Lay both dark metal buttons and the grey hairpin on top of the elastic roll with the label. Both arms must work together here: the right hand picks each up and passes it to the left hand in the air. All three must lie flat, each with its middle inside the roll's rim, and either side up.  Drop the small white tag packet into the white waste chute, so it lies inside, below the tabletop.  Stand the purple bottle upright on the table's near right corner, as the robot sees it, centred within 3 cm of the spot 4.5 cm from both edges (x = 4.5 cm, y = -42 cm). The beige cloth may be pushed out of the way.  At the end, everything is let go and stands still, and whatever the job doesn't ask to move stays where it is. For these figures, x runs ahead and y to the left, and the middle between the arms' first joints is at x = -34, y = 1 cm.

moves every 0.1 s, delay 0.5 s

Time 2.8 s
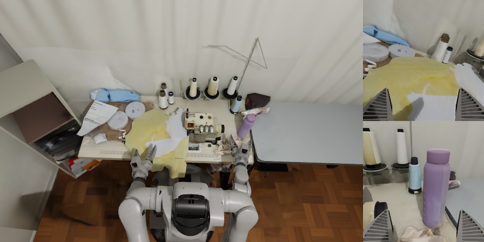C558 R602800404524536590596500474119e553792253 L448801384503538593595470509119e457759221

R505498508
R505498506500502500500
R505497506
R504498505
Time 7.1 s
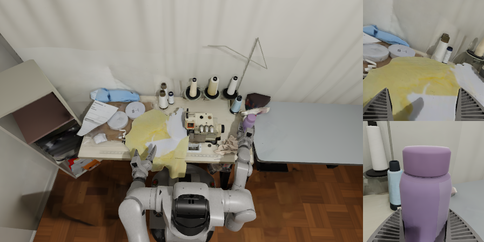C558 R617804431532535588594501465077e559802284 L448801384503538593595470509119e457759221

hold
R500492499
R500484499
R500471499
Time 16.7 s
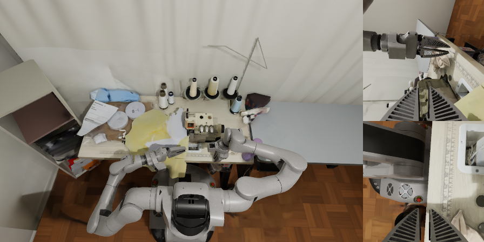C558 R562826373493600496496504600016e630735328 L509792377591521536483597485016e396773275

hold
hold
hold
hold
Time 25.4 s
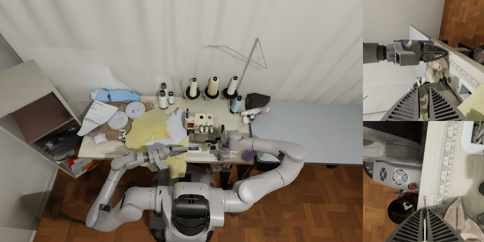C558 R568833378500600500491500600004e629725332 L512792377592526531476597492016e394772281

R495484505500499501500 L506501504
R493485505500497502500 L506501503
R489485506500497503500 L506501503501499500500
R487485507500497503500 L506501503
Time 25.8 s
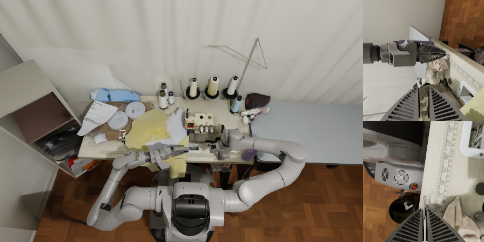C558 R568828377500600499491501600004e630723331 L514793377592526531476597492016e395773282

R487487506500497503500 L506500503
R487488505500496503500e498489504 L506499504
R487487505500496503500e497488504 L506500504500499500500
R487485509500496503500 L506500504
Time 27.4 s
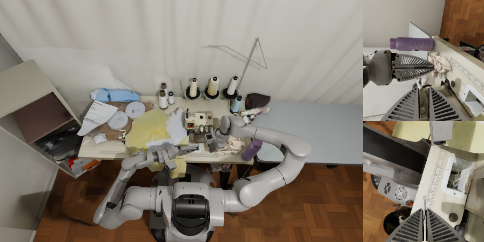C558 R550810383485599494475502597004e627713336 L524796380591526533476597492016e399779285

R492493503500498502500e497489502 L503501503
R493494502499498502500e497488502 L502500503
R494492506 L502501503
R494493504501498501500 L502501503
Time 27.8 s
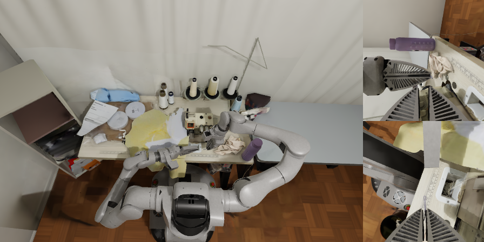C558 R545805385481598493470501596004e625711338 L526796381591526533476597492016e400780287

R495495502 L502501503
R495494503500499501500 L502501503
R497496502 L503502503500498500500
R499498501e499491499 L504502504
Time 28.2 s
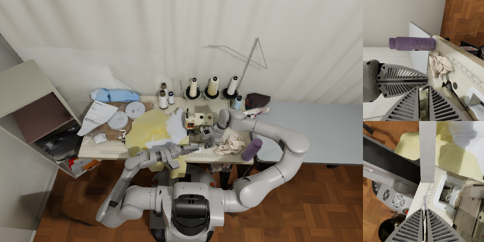C558 R541802386478597491468501595004e624708340 L528796381591526534476597492016e401781287

Re499489498 L503500502
R499497504
R499497503
hold
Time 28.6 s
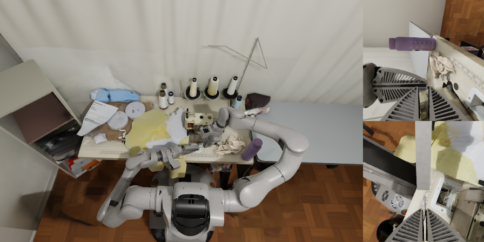C558 R540800387477597491466501594004e623707340 L529797382590526534475597492016e402782288

hold
hold
L504502502
L507504504
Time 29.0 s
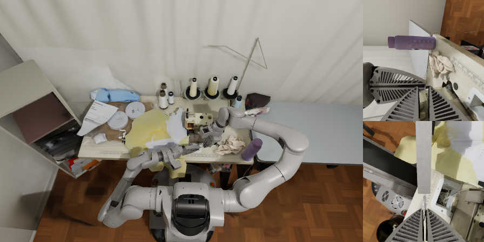C558 R539800387477597491466501594004e623705340 L530797382590526535476597491016e403783288

L508503504
L503502504
L503502503
L504504503
L505504503
L504503503
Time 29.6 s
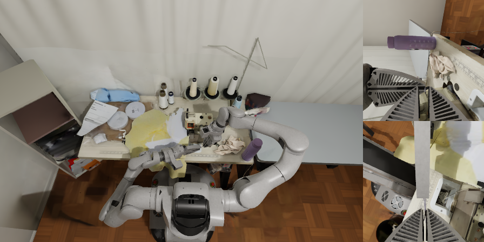C558 R539800387477597491466500594004e622705340 L532798383590525535476597492016e404784289

L503503503
L502503502499500500495
L500502502499500500495
L500501501500500500495
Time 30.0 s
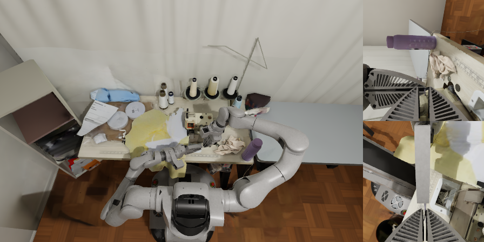C558 R539800387477597491466500594004e622705340 L534798384590525535476597492016e405785290

L500500500500500500495
L500500500499500500495
hold
hold
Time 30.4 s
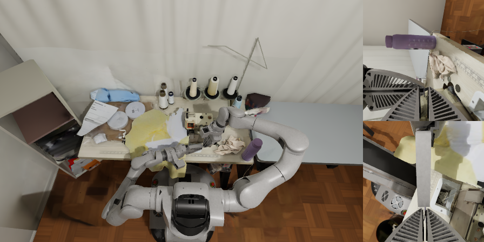C558 R539800387477597491466500594004e622705340 L535799385590526535476597492011e406786291

hold
hold
hold
hold
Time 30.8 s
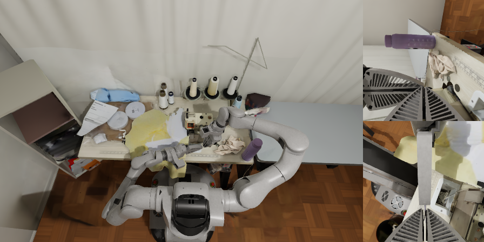C558 R539800387477597491466501594004e622705340 L535799385590526535475597491001e406786291

hold
hold
R500500500500500500514
R500500500500500500514
R500500500500500500510
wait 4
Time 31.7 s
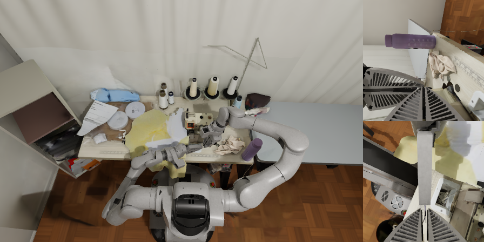C558 R539800387477597491466500594012e622705340 L535799385590526535476597491001e406786291

L493499497
L486496494
R503501501 L477494491
R505502502 L472494489
R508502504502499500500 L469498497499496501500
R510503506e503495494 L470500505498492502500
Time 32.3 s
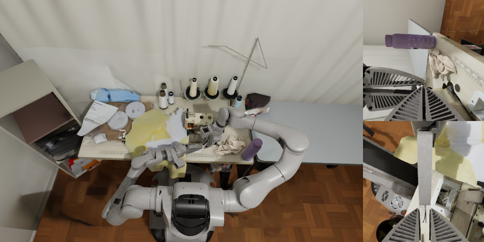C558 R539800387477597491466500594017e623705340 L534799385590526535476597491001e405785290

R510503505503499499495e502493494 L471500511498491502500
R508501509504500498495 L471500515498490502500
R507503507505499497494 L470501517497490503500
R508506508506499497495 L470500518497490502500
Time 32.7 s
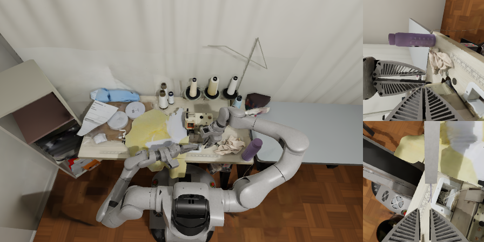C558 R540800387477597491466500594017e623705340 L524796384589526537476597491001e401781286

R507507507506499497495 L469499519498490502500
R507507508506500497495 L470499518498489502500
R507507508506499496495 L470500518498489502500
R507507508507499496500 L470501519498490503500
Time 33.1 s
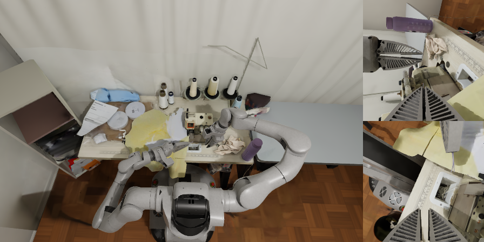C558 R544802389479598494465498594012e624703338 L512796390583530547474595485001e399778279

R507507507507499497500 L469501520498490503500
R507507507506499497500 L470500521498489502500
R507506508506500497507 L470501522498489502500
R507507508506500496500 L469502523498489503500
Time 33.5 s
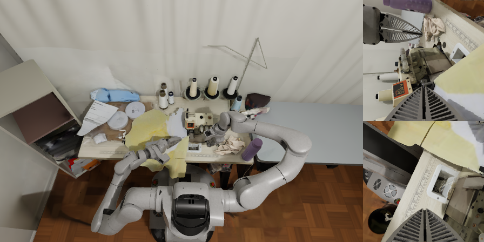C558 R546805391483599501463492593000e624703337 L500795398574534558474594479001e399777275

R507507507506499496500 L470501523499490503500
R507507507506499496500 L470501524499492502500
R506507506506499497500 L470503524499492501500
R506507507507499497500 L469504525498492501500
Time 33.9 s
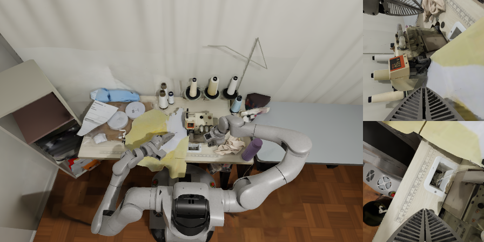C558 R549808393487599509461486591000e625703336 L489796406564538566474592472001e399777274

R507508507506499496500 L471505525498493501500
R507508506506499496500 L471506526498493501500
R507508506506499496500 L472507526498493501500
R506508506506499497500 L472507526498492501500
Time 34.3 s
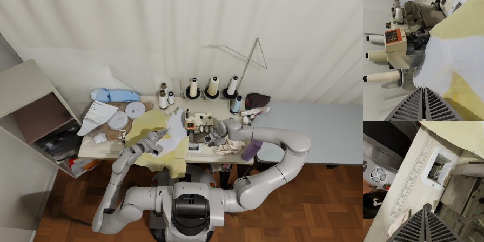C558 R552811396493598518459480589000e624703337 L476797416554542573476591466001e399778277

R505509506506499497500 L472507526498492502500
R505509505506499496500 L472507526498493502500
R504510505504499497500 L472507527499493501500
R504510505502499498500 L471507527499493501500
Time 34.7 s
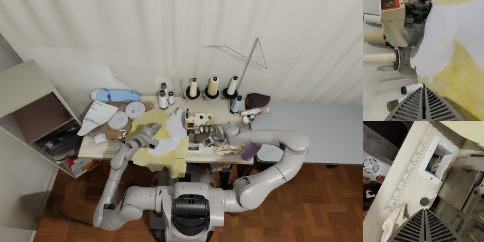C558 R554814399497596526457475587000e624703338 L466800426546544577478590461001e399778282

R503510506 L472506527498493501500
R503510507 L471506527498492502500
R502511506 L471506527498492502500
R500511505 L472506527498492501500
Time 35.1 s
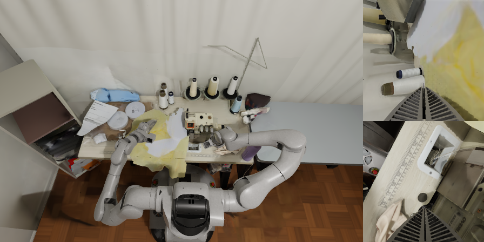C558 R556817401501594533455471584000e623704339 L457803435538547579480588457001e399779288

R499512505 L471505527499493501500
R499511506 L471505526499493501500
R499511506 L471506526498493501500
R499511506 L472505527498492501500
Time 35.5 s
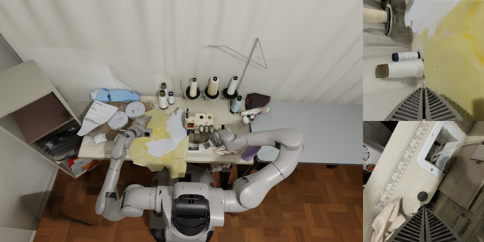C558 R557821403502594534454471584000e622706341 L447806446530550581484587453001e399779296

R498507504 L481502517499495501500
R498502502 L486504514500497501500
R498499502 L487510515500498501500
R498499502 L487510515500498501500
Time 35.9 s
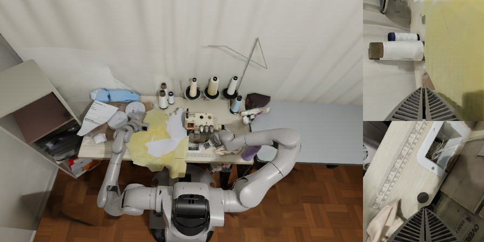C558 R558825405502594534454471584000e621708343 L437810456522553582487585449001e399778303

R498499502 L490508512
R498499502 L493508509
R498499502 L495508507
L496506506
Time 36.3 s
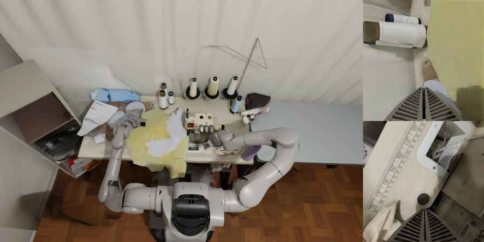C558 R558828405502594533454471584000e621709344 L430812463516554583490584447001e400777310

L497505505
L497504504
L497504504
L497504504
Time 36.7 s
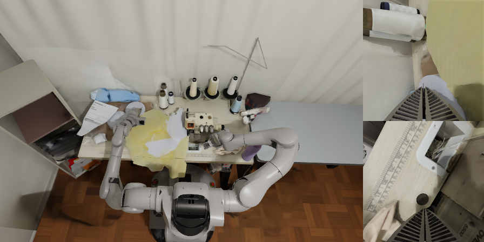C558 R557828406502594534454471584000e621709344 L427816468514554583491584447001e400777313

L497504504
L498503502
hold
hold
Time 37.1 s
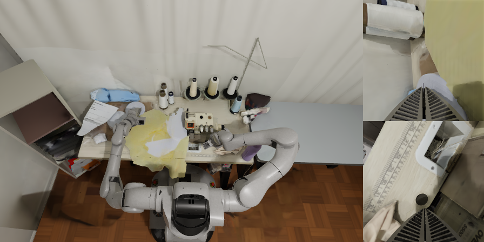C558 R557828406502594534454471584000e621709344 L426818470514554583491584447001e401777315

hold
hold
hold
hold
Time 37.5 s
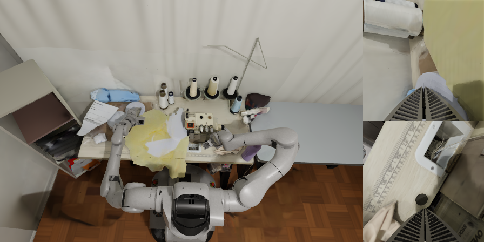C558 R557828406502594534454471584000e621709344 L425819470514554583491584447001e401776315

R495502499 L500500500500500500509
R489504497 L500499500500500500509
R494508496 L500499498500500500508
R501511495 L500498495
R503510497 L499497490
R503508498 L498498486
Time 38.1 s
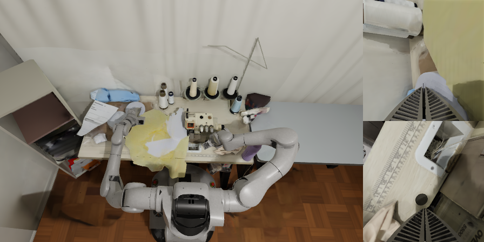C558 R557827406502594534454470583000e620710344 L425819470514554583490584447001e401776315

R503507498 L497493482
R503505499 L497488479
R504504499 L498484481
R503502499 L500485485
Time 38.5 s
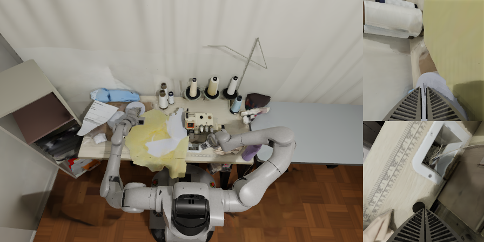C558 R553830406501594535453470583000e619711346 L425819470514554583490584447008e400776314

R503502499 L500487490
R503502499 L500489492
R503502500 L500490493
R503501500 L500491494
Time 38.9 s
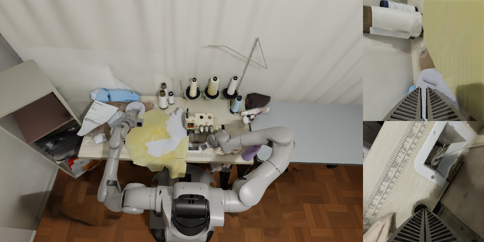C558 R554832406501594534453470583000e618713347 L423814462514554583490584447008e398776308

R502501499 L500493495
R501501499 L500494495
L500495496
L499495496
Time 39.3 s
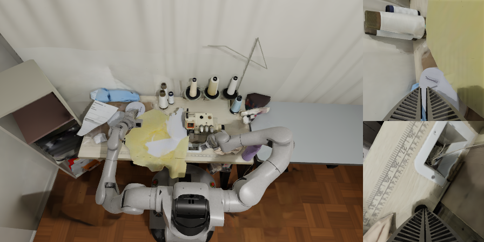C558 R554832406501594534454470583000e618713347 L423809460514554583490584447008e397776306

R501502499 L499497497
R501502499 L500499498
R500502499
R500502499
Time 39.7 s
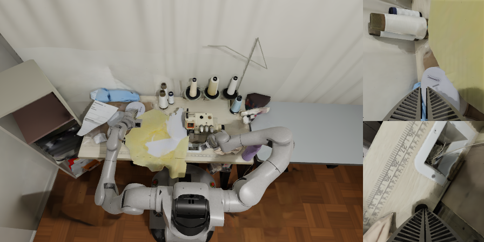C558 R554832406502594534454470583000e618713347 L423807458514554583489584447008e397775304

R501502499
R501503499
R500503499
R500503498
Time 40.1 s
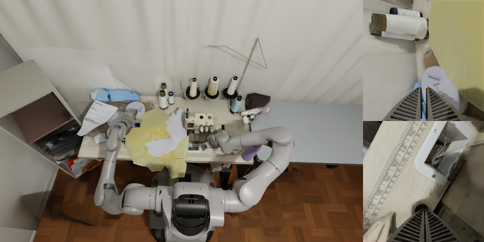C558 R554833406502594534454470583000e618713347 L423806457514554583490584447008e396775304

R500502497
R501502497
R501502497
R501502497
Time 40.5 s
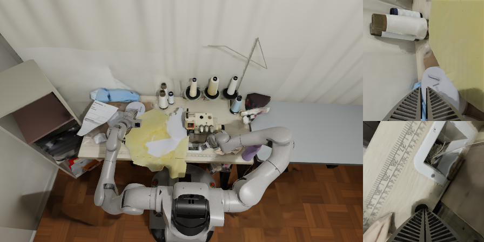C558 R554833406502594535454470583000e618713347 L423806457514554583490584447008e396775304

R501502497
R501502497
R501502497
R501503497
R501503497
R501502497
R501502497
R500502494
R499502492
R498502489
R497502486
R496503485
R497503484
R497502484
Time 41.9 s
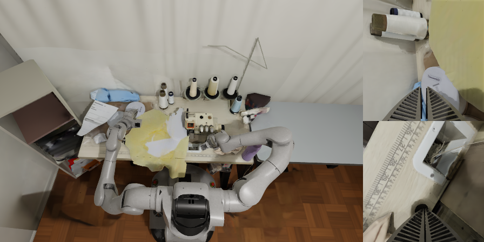C558 R554832406502593536454469583000e618713347 L423806457514554583490584447008e396775304

R497502484
R497502484
R497502485
R496502485
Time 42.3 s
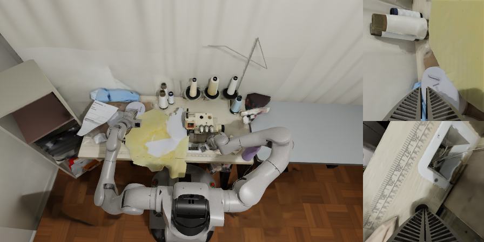C558 R553832403502593536454469583000e618714348 L423806457514554583490584447008e396775304

R496502485
R497502485
R497502485
R498498489
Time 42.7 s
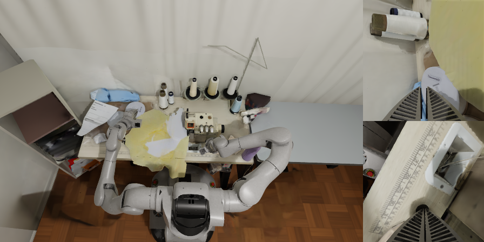C558 R552832399502593536453469583000e618715348 L423806457514554583490584447008e396775304

R499495493
R501494497493500500500
R501493501487500500500
R501491506485500501534e497475500
